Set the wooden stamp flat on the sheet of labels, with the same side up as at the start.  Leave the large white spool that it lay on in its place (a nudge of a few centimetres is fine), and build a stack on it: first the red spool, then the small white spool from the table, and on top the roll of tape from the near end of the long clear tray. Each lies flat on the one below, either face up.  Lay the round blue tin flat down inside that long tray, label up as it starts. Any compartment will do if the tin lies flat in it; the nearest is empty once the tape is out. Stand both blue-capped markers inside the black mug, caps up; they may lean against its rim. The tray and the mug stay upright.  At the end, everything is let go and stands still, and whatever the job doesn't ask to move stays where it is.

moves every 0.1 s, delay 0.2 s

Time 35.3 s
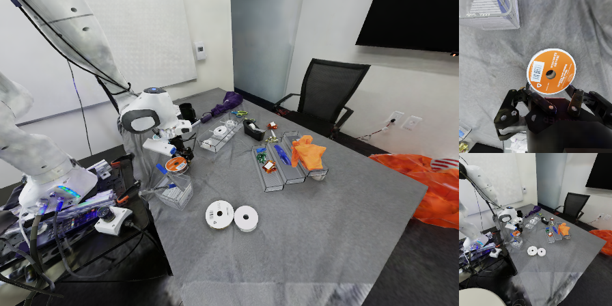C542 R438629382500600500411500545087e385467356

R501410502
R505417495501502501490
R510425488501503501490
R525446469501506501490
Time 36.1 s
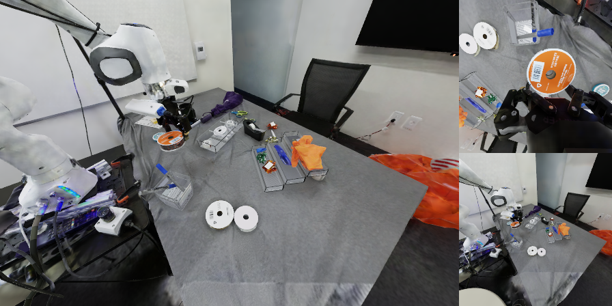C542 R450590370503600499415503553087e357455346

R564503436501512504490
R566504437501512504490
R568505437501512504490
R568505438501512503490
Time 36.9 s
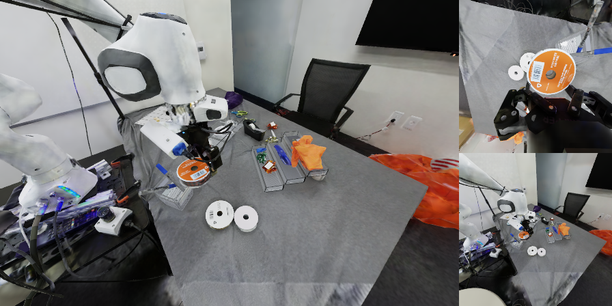C542 R482589326503600497433504574088e380462340

R526563494504503503490
R518573503504501502490
R515578507503500500490
R514573507503500500490
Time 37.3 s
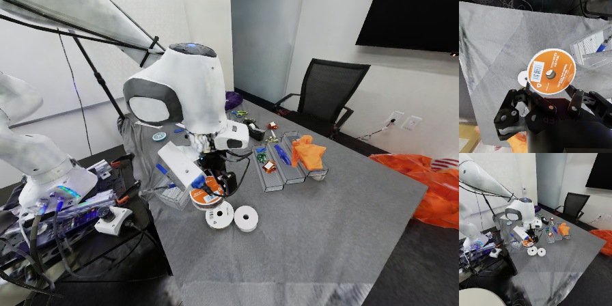C542 R488604319499600497436502577088e393471338

R514568508504500499490
R515551508504500499490
R515537507504501499490
R515522507504501498490
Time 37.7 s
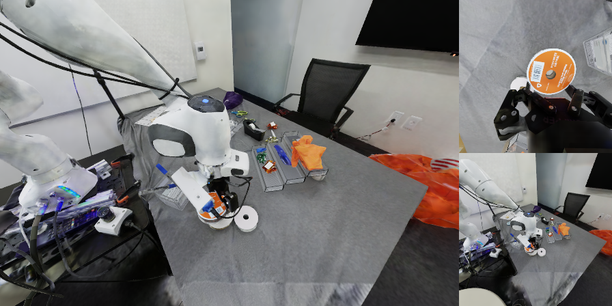C542 R488624319498600496436502577088e403479338

R514513507504501498490
R513508508504501498490
R511505508505501499490
R510505508505501499490
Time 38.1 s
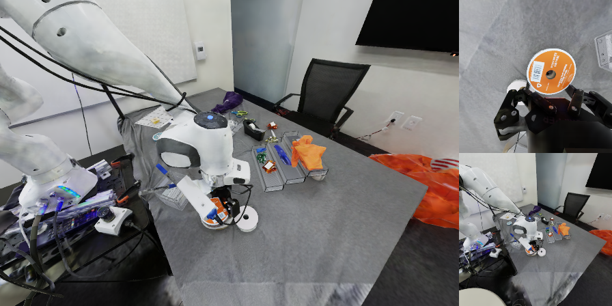C542 R489629319499600496436502577088e407483338

R510505508505501499490
R509505508504501499490
R509506509504501499490
R508505507503500499490
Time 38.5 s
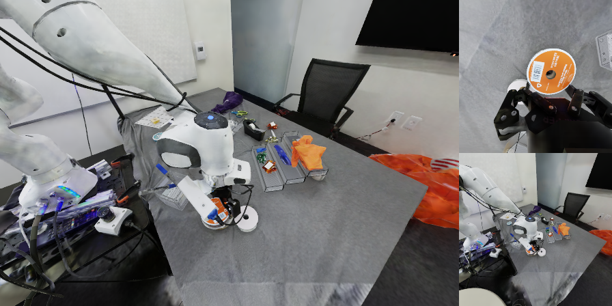C542 R490629319499600497436502577088e407484337

R505504504
R503502501
hold
hold
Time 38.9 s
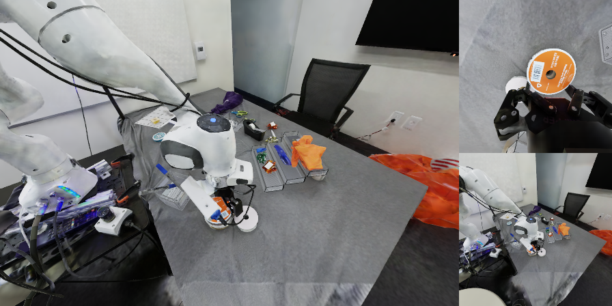C542 R492630321500600500436500577088e408485337

hold
hold
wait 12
R498499500500500500514
R498499500
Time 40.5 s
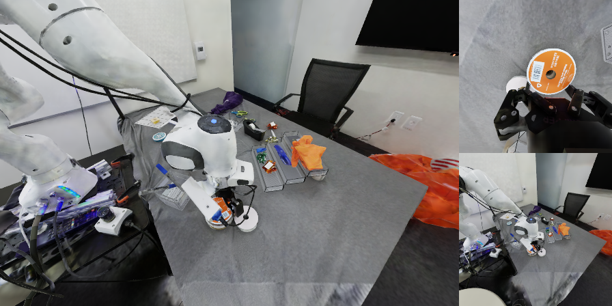C542 R492630321500600500436500577088e408485336

R502499503
R506499506
R507492507
R508485507
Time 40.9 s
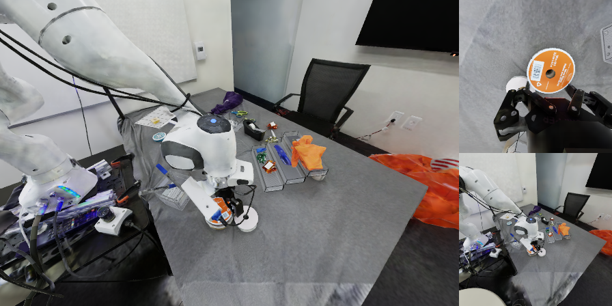C542 R492630321500600500436500577089e408485336

R506470504
R504458502
R503461500500503503500
R503469498500504503500
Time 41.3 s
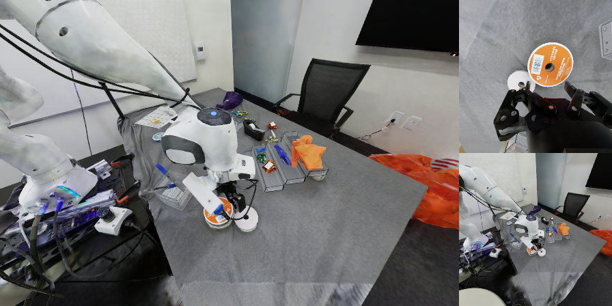C542 R495624323502600500435502576089e406482337

R518486492500511503500
R535501487499517503500
R551521482500522503500
R562537480500524503500
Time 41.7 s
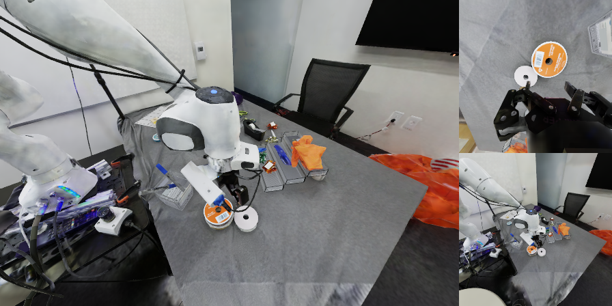C542 R498615321503600501440501580089e405481337

R554542484500520504500
R543541488499515504500
R528530494499509503500
R518518497499506503500
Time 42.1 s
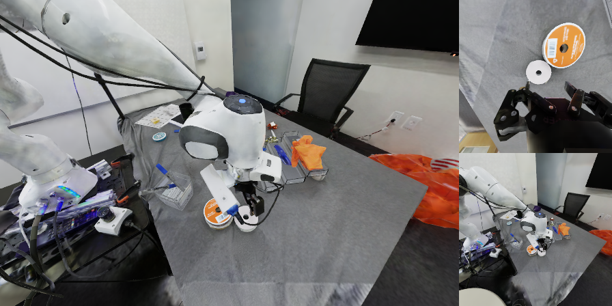C542 R511622317502600501456501590089e412490336

R510509498500504503500
R506505499500504503500
R504504499500503503500
R503505499500503503500
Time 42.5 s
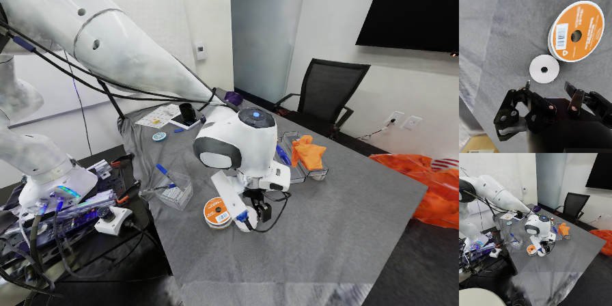C542 R515625316502600500459501591089e416496336

R503506499500502502500
R503506499
R502504499
R501502499
